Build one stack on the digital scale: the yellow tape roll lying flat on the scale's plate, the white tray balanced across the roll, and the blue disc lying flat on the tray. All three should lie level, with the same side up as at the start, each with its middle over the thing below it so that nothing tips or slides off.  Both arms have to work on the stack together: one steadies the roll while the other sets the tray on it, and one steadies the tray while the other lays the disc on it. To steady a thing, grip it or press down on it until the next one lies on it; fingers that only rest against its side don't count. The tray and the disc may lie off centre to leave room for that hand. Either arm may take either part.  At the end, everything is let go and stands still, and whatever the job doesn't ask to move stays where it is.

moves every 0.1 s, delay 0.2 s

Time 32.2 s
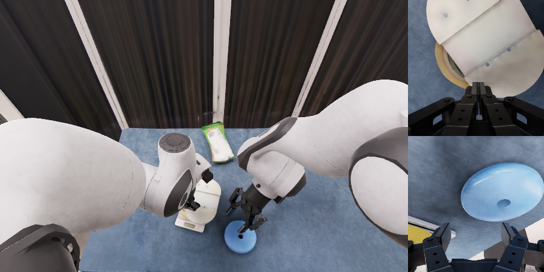C549 R522696322448578465551495414059e562548280 L482684333499600502567502426002e454540255

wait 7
L501501499498500500499
L501503496497500499499
L501502497497500499499
L501503497
L501504498
L502505498
L502505499
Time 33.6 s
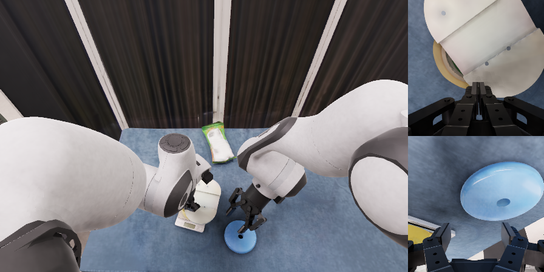C549 R522696322448578465551495414059e562548280 L481685333499600501567501426002e454540255

L502506500e500500499
L502506501e500500497
L502506502e500499496
L501506503e499499495
